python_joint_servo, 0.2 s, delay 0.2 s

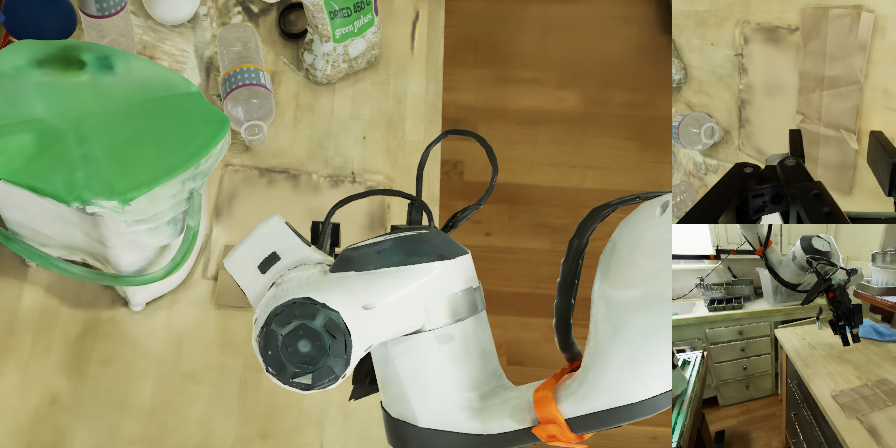R joints 39 19 -47 -118 -37 132 17, 588 -184 137, 4 -66 -75, -4 75 -66, 44. Camera 506 473 1139, 7 -59 -81, -99 -11 0
arm.servo_j([0.685, 0.335, -0.825, -2.064, -0.642, 2.309, 0.290])
arm.gripper.move(0.044)

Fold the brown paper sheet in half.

arm.servo_j([0.701, 0.315, -0.831, -2.088, -0.645, 2.303, 0.294])
